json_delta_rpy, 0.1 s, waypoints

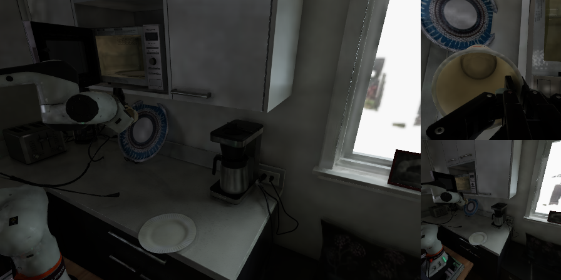R 403 -7 496, 83 51 -21, 20 7 98, 10. Camera -237 -726 712, 82 44 -37, 47 -88 0

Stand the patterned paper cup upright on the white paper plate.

{"arm": {"position": {"x": -21.3, "y": -31.7, "z": -46.1}, "rotation": {"roll": -0.9, "pitch": -3.4, "yaw": 1.9}, "grip": 0.12}}
